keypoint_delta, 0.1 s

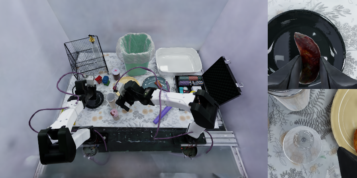R -73 732 335, -67 69 27, 37 -1 93, 90. L -296 764 400, -1 73 68, 100 2 -1, 22. Camera 848, -2 87 50, 100 2 0

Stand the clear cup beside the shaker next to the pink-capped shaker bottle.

R490526505509511488511513497 L500500500496500500505500500
